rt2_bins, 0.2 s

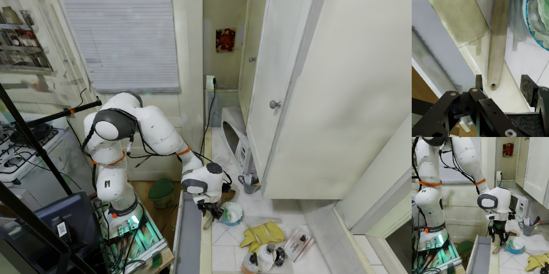R 313 -283 76, -9 -3 -100, 40 -92 -1, 50. Camera -10 -688 1025, 46 62 -63, 80 -60 0

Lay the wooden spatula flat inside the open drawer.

0 131 130 112 128 128 127 109
